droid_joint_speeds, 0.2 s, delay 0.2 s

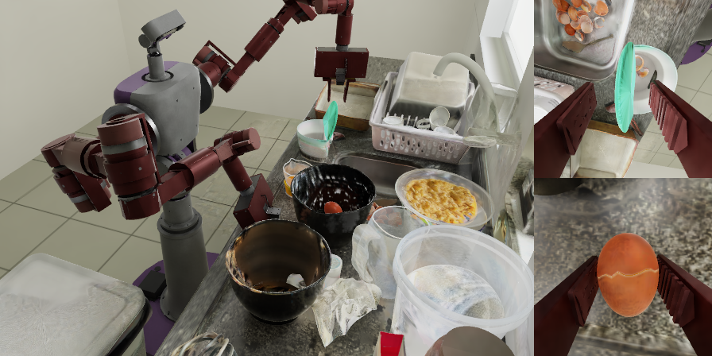R joints 21 65 -14 -117 79 75 85, 419 -180 181, 43 6 -90, 15 -99 0, 42. L joints -54 57 30 -92 -133 93 24, 470 303 399, 0 -1 -100, -95 -30 1, 44. Camera 699 -1010 975, -28 78 -56, 94 34 0

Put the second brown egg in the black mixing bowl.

[0.43, 0.14, 0.02, 0.15, 0.51, 0.17, -0.61, 0.57, 0.00, 0.00, 0.00, 0.00, 0.00, 0.00, 0.00, 0.52]
